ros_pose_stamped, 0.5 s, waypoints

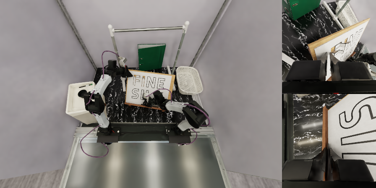R 233 -5 91, 20 87 -45, 98 -19 6, 7. L 444 106 253, 48 -77 -43, -60 -64 48, 4. Camera -175 0 959, 51 2 -86, 0 -100 -2
right_pose: {position: {x: 0.2331, y: -0.0053, z: 0.0912}, orientation: {x: -0.649, y: -0.552, z: -0.419, w: 0.314}}
right_gripper: {position: 0.0069}
left_pose: {position: {x: 0.4442, y: 0.1059, z: 0.2531}, orientation: {x: 0.823, y: -0.187, z: 0.377, w: 0.380}}
left_gripper: {position: 0.0038}

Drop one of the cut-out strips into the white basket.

right_pose: {position: {x: 0.2481, y: -0.0027, z: 0.1192}, orientation: {x: -0.645, y: -0.555, z: -0.421, w: 0.314}}
right_gripper: {position: 0.0065}
left_pose: {position: {x: 0.4429, y: 0.1118, z: 0.2514}, orientation: {x: 0.833, y: -0.181, z: 0.380, w: 0.360}}
left_gripper: {position: 0.0044}
